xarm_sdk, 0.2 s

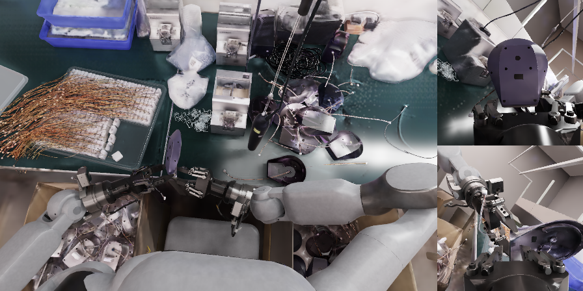R 305 128 132, 24 97 -5, 80 -17 58, 29. L 310 139 136, 47 -87 -10, -59 -40 71, 71. Camera 131 -29 890, 34 3 -94, 10 -99 0
right.set_servo_cartesian([304.9, 127.9, 131.7, 94.8, -54.4, 162.3])
right.set_gripper_position(276)
left.set_servo_cartesian([309.6, 138.8, 136.3, 98.1, -44.5, 22.8])
left.set_gripper_position(685)

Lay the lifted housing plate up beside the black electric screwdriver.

right.set_servo_cartesian([300.3, 107.8, 131.0, 95.5, -54.2, 162.2])
right.set_gripper_position(289)
left.set_servo_cartesian([308.9, 141.7, 133.9, 101.6, -45.9, 18.9])
left.set_gripper_position(288)
